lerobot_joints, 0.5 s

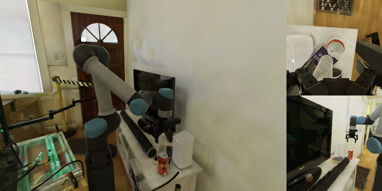R joints -222 -98 134 -125 -90 48, 356 -135 223, 0 0 -100, -100 -2 0, 85. Camera -44 -722 676, 40 88 -25, 91 -42 0
{"j1.pos": -221.6, "j2.pos": -98.4, "j3.pos": 133.9, "j4.pos": -125.2, "j5.pos": -89.9, "j6.pos": 47.5, "grip.pos": 100}

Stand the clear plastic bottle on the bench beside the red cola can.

{"j1.pos": -208.5, "j2.pos": -100.1, "j3.pos": 127.7, "j4.pos": -117.7, "j5.pos": -90.2, "j6.pos": 41.5, "grip.pos": 64}
